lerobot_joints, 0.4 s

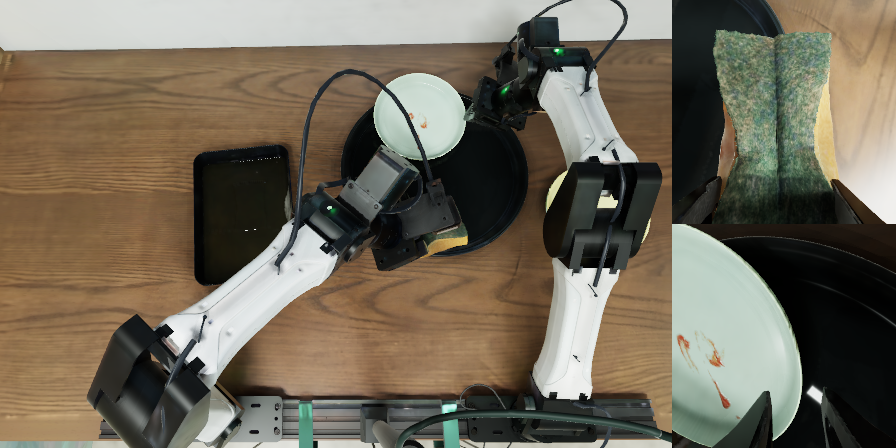R joints -2 140 123 -58 -20 15, 537 -205 67, 24 33 -91, -19 -91 -38, 25. L joints -42 92 70 -36 20 28, 266 -64 166, 15 -58 -80, -97 -26 1, 48. Camera 37 44 866, 34 2 -94, 0 -100 -2
{"right_j1.pos": -1.6, "right_j2.pos": 139.5, "right_j3.pos": 122.7, "right_j4.pos": -58.3, "right_j5.pos": -19.9, "right_j6.pos": 15.4, "right_grip.pos": 26, "left_j1.pos": -41.9, "left_j2.pos": 92.3, "left_j3.pos": 70.5, "left_j4.pos": -35.5, "left_j5.pos": 20.2, "left_j6.pos": 27.6, "left_grip.pos": 50}

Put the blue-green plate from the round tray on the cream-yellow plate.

{"right_j1.pos": -0.8, "right_j2.pos": 140.8, "right_j3.pos": 119.0, "right_j4.pos": -54.7, "right_j5.pos": -20.1, "right_j6.pos": 16.9, "right_grip.pos": 26, "left_j1.pos": -41.9, "left_j2.pos": 92.3, "left_j3.pos": 70.5, "left_j4.pos": -35.5, "left_j5.pos": 20.2, "left_j6.pos": 27.6, "left_grip.pos": 5}
